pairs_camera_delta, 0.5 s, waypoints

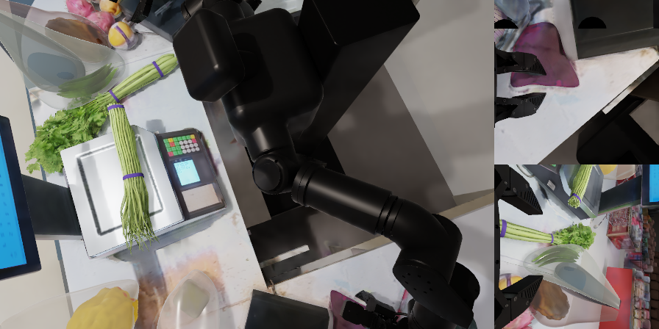R -403 -474 930, -58 69 43, -69 -70 20, 108. L 357 450 934, 0 23 97, 40 -89 22, 35. Camera 1054, 0 -23 -97

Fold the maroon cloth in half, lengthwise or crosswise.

L: position x=-1 y=+4 z=+18 rotation rx=-0.1 ry=+0.2 rz=+0.0 grip=-2
